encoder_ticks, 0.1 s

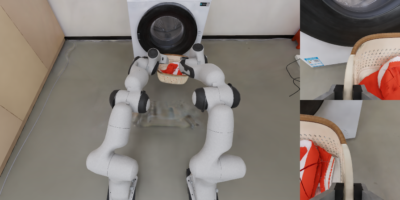R joints 1 43 0 -79 -8 142 63, 801 -252 334, 35 -8 -93, -21 -98 1, 11. L joints -12 56 -2 -63 11 155 33, 852 35 339, 59 -9 -80, -17 -99 -1, 11. Camera -200 39 1307, 57 4 -82, 2 -100 -3
2057,2539,2044,1152,1959,3666,2761,11,1906,2688,2022,1334,2176,3813,2422,11

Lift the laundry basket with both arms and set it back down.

2053,2501,2052,1116,1966,3649,2751,0,1919,2649,2005,1283,2170,3815,2439,0
